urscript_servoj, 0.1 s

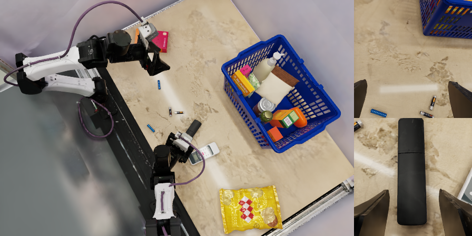R joints 64 77 20 23 34 20, 213 -63 56, 80 37 -47, 42 -91 0, 56. L joints -18 47 53 -27 -6 -19, 284 216 275, 91 -20 -37, -9 -96 28, 89. Camera 104 -206 1184, 12 21 -97, 86 -51 -1
servoj([1.1121, 1.3390, 0.3551, 0.3959, 0.5907, 0.3571]) # right
rq_move(95) # right
servoj([-0.3206, 0.8258, 0.9181, -0.4653, -0.1017, -0.3402]) # left
rq_move(0) # left

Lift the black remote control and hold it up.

servoj([1.1127, 1.3472, 0.3521, 0.4012, 0.5892, 0.3581]) # right
rq_move(94) # right
